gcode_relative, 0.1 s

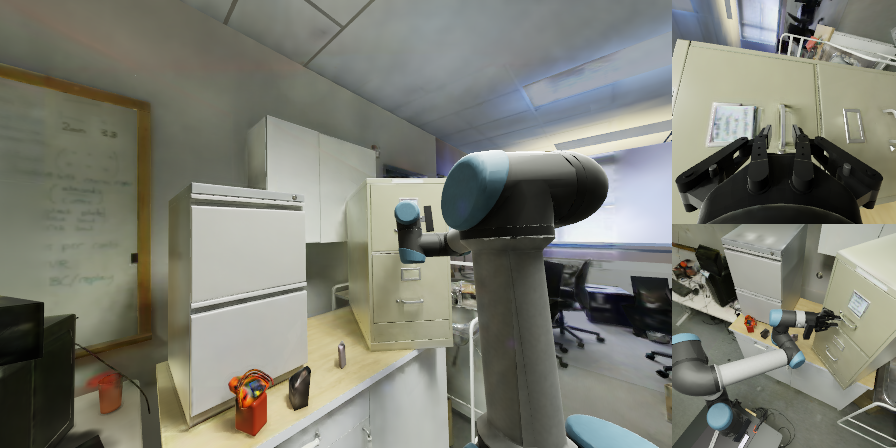R 567 -326 547, 54 -83 -16, -15 9 -98, 33. Camera -33 511 543, 81 -59 3, -59 -81 -2

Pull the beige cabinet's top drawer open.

G91 G1 X4.1 Y-5.3 Z-1.2 A0.0 B0.0 C0.0 S33.0
